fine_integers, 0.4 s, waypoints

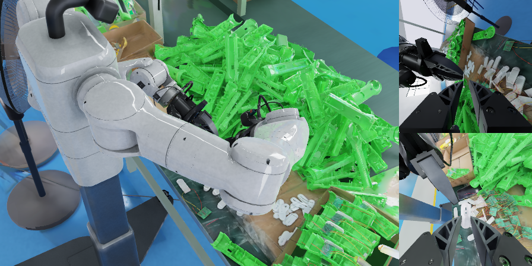R 327 -142 187, -15 65 -75, 94 -15 -32, 18. L 311 -88 197, 33 -82 -47, -35 35 -87, 22. Camera -205 -829 1141, 37 59 -71, 85 -53 0
32704,-14243,18661,-19497,-14846,-3788,1804,31095,-8850,19664,-7400,25029,-15658,2217

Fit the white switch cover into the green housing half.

32718,-14247,18671,-19499,-14843,-3792,1386,31791,-10504,18908,-7403,25027,-15641,1848
